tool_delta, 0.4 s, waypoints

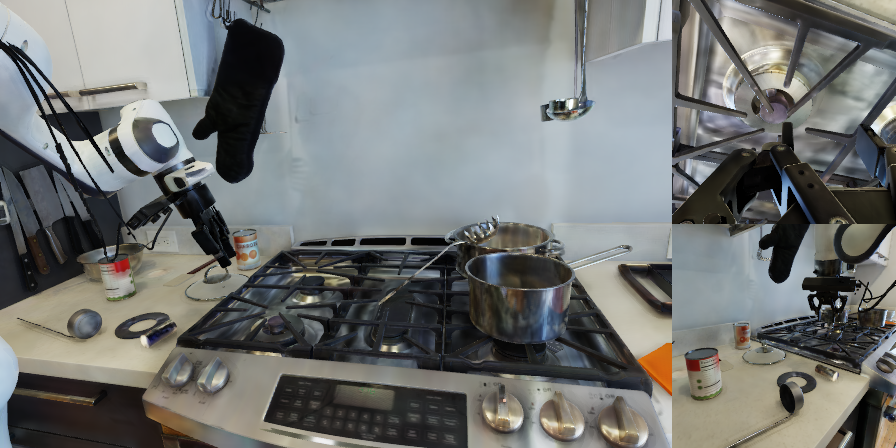R -256 270 815, 35 94 4, -4 -3 100, 51. Camera 426, -2 25 97, 100 9 0

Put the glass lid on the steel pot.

R609590482480485450499
